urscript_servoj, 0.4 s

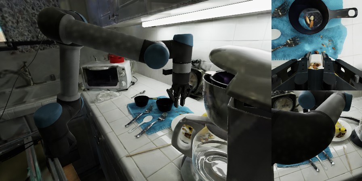R joints -223 -73 91 -108 -90 -121, 532 -306 84, -1 0 -100, 98 -21 -1, 26. Camera 68 -681 402, 48 79 -39, 83 -55 -8
servoj([-3.8851, -1.2671, 1.5861, -1.8865, -1.5712, -2.1051])
rq_move(177)

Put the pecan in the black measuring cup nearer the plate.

servoj([-3.8509, -1.2616, 1.6402, -1.9846, -1.6429, -2.0723])
rq_move(178)
